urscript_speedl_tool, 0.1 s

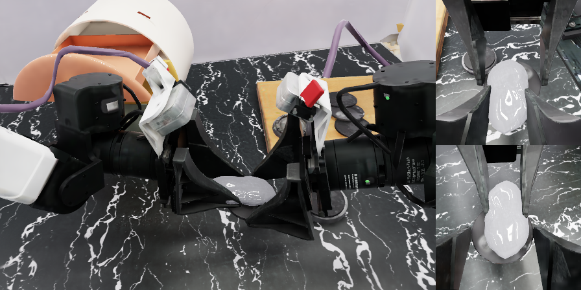R 33 321 253, -95 27 17, 18 1 98, 69. L 1 316 262, 99 10 -13, -13 2 -99, 36. Camera 433, -4 68 73, 100 6 0

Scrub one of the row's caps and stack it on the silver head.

speedl(in_tool([0.000, 0.000, 0.000, 0.00, 0.00, 0.00]), a=5) # right
rq_move(96) # right
speedl(in_tool([0.000, 0.000, 0.000, 0.00, 0.00, 0.00]), a=5) # left
rq_move(185) # left
